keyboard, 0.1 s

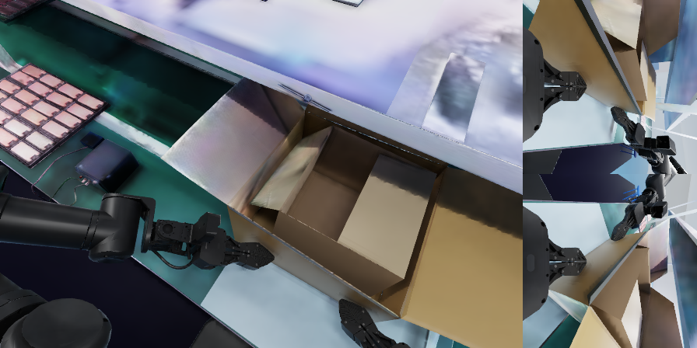R 183 664 73, -37 53 76, 90 -2 44, 0. L 13 664 181, 87 49 -2, -3 1 -100, 0. Camera 758, 0 84 54, 100 0 0

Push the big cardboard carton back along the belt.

R> d6 w10 L> d5 f1 w10
